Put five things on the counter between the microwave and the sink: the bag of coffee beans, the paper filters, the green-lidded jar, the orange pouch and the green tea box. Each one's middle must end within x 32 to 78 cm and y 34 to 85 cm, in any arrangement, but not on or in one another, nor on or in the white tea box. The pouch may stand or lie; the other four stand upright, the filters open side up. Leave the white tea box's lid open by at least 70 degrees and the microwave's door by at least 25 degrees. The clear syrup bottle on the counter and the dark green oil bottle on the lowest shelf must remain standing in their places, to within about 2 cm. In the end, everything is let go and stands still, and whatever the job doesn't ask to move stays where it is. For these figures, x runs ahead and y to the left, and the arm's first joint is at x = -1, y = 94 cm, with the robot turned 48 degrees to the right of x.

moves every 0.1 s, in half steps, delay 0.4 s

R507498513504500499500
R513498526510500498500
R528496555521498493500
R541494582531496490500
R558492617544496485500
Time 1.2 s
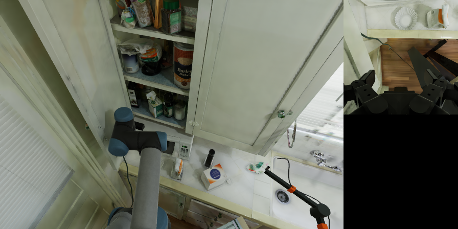C549 R448722375499600497595500468085

R570488647553494482500
R576486671563494478500
R577484685568494477500
R568482695572494476500
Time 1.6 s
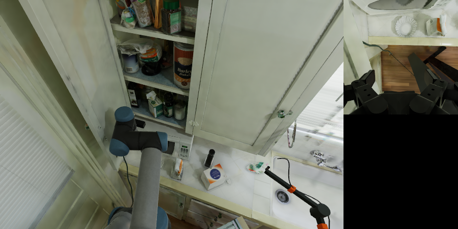C549 R451721380501600505595501468085

R557480700575494477500
R539478703577494477500
R522476701577494479500
R507478684571494480500
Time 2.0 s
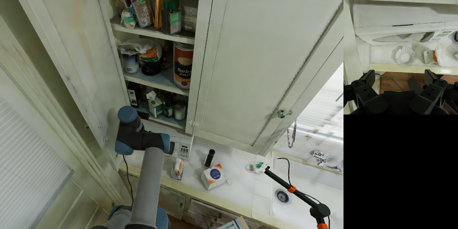C549 R460719403510594534596501471085

R496482666565496481500
R490488630552496485500
R488492600540498488500
R489498565525498494500
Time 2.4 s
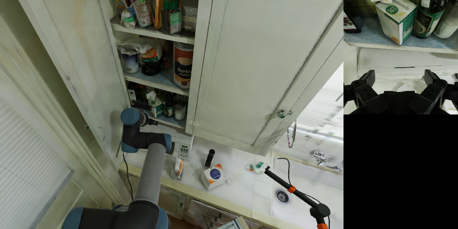C549 R464716426516579559596500474085

R493500537516500496500
R495502520508500498500
R496502509
R497504505
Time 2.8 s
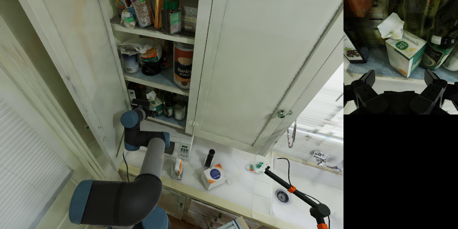C549 R464714444520560577597500475085

R498504500
hold
hold
hold
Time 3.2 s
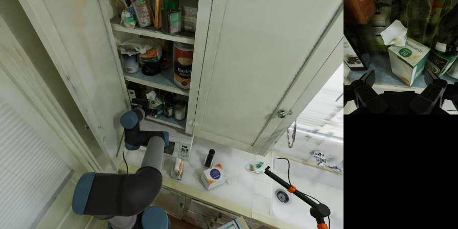C549 R463713446520557579597500475085

hold
R503516503498504500500
R506530509498508500500
R513556517500514500500
R519576526500520500500
R521578536500518500500
R523574544500516500500
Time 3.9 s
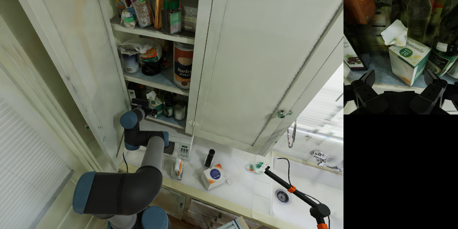C549 R463714447521557579597500475085

R520558548500510500500
R517542551
R513526550
R510514549
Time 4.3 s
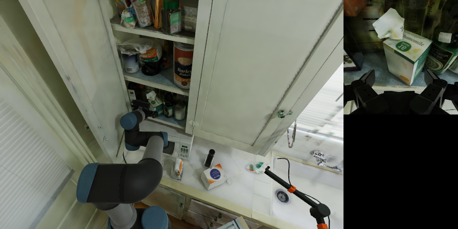C549 R465723450527558577595500468085

R510508549
R510502547
R510502547
R508500548
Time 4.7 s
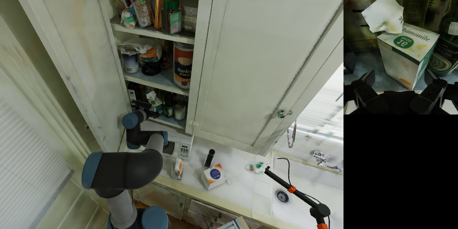C549 R467728456528558577594500466085

R507500546
R507500546
R507500535
R508500525
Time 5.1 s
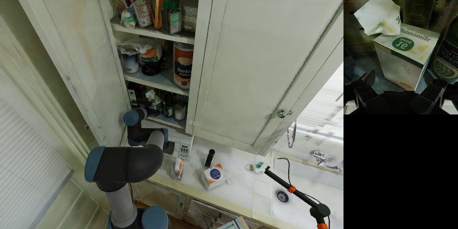C549 R467729461528558577594500465085

R506498515
R506498509
R505498505
R505498503
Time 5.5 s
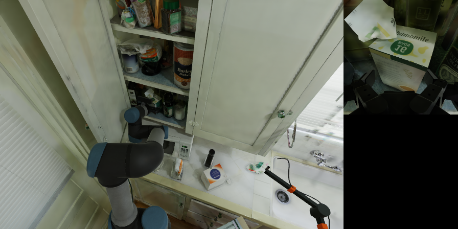C549 R468729466528557577594500465085

R505498503
R504498501
hold
hold
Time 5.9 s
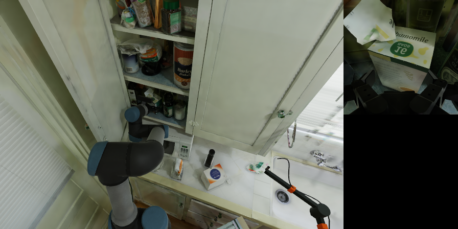C549 R468729467528557577594500465085

hold
hold
hold
R498500500500500500460
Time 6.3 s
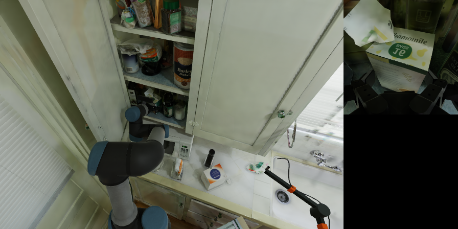C549 R468729467528558577594500465085

R498500500500500500460
R498500500500500500460
hold
R498500500500500500460
R498500499500500500460
R498500499500500500460
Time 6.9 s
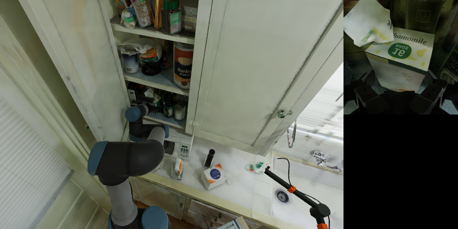C549 R469729467528558577594500465081

R498500499500500500460
hold
hold
hold
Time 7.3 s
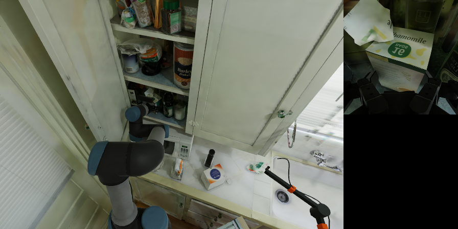C549 R468729467529558577594500465073

hold
R502492500
R502482500
R502474500
R502466500
R502470501
R502476501
R502482501
R502486501
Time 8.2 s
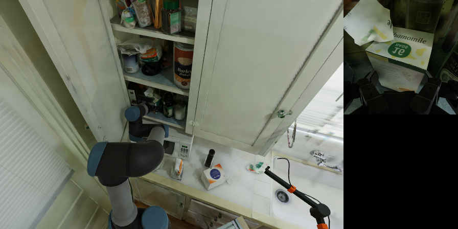C549 R468728467529558576594500465073

R502488501
R500492502
R500494502
hold
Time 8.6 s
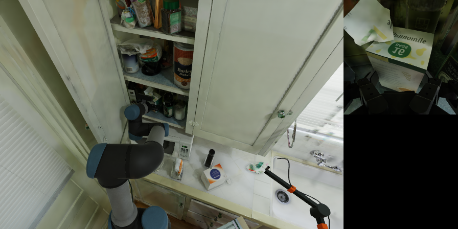C549 R468726467529558576594500465073

hold
hold
hold
hold
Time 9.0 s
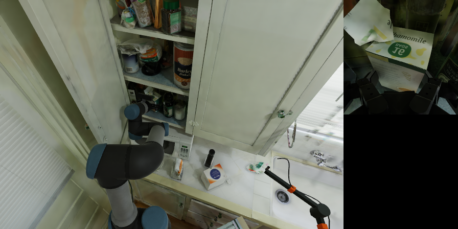C549 R468724467528558577594500465073

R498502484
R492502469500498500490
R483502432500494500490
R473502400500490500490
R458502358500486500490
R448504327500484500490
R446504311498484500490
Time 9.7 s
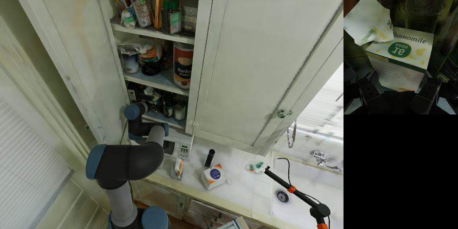C549 R468724466528557577594500465073

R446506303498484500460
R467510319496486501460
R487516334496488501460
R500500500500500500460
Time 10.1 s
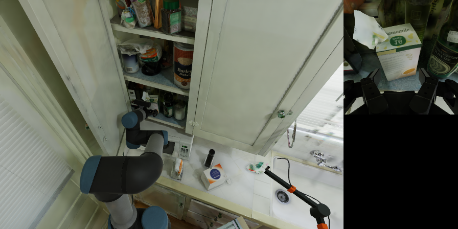C549 R464724451525557578595500470063

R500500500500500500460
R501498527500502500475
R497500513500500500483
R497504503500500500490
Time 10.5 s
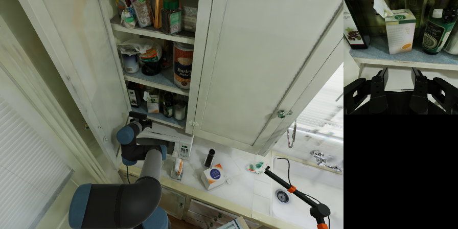C549 R460724430520558579597500475033

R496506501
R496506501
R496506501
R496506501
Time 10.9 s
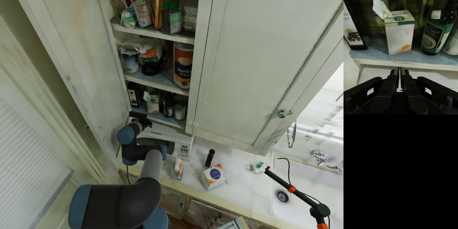C549 R461723431521557579597500475001

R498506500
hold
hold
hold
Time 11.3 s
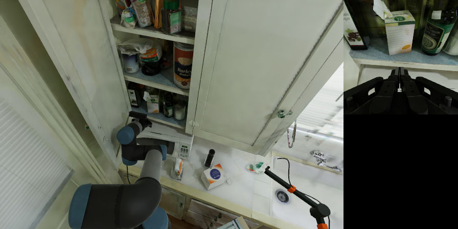C549 R460723431521557579597500475001

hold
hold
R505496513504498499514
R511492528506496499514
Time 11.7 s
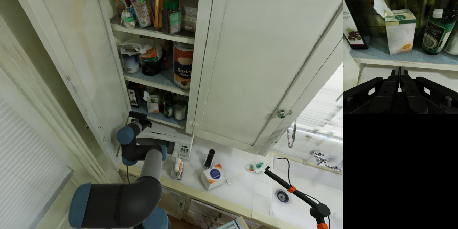C549 R460724432521558579597500475001

R519486553512492497540
R527480576517488496540
R533476591521486495540
R538472602525484494540
R536474594523486494540
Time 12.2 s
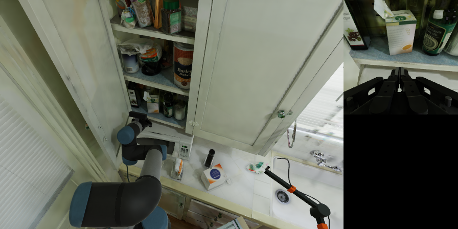C549 R460724433520556580597500476007

R534476584521488495540
R526482562516492496540
R517488541510494498534
R512492524506498499526
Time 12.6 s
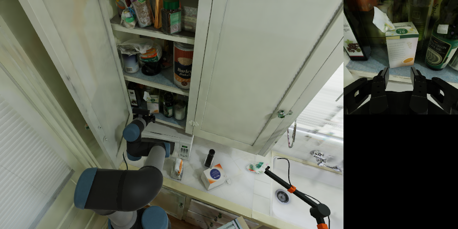C549 R463721442516550585598500481041

R507494513502498500515
R506496507
R505496505
R503498503
